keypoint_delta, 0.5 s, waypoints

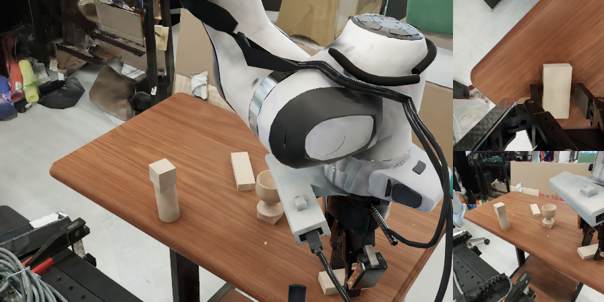R 155 533 478, 0 100 0, -17 0 98, 45. Camera 550, 0 57 82, 100 0 0

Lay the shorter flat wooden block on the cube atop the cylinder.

R498499499493501544507501456
